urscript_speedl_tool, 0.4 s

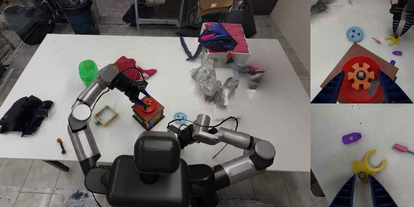R 113 1012 370, -38 92 7, 52 15 84, 23. L -54 853 585, 69 71 -16, -18 -5 -98, 61. Camera 1051, 0 83 55, 100 0 0

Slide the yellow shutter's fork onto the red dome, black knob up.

speedl(in_tool([-0.001, 0.001, 0.018, 0.00, 0.00, 0.00]), a=5) # right
rq_move(197) # right
speedl(in_tool([0.000, 0.000, 0.000, 0.00, 0.00, 0.00]), a=5) # left
rq_move(100) # left
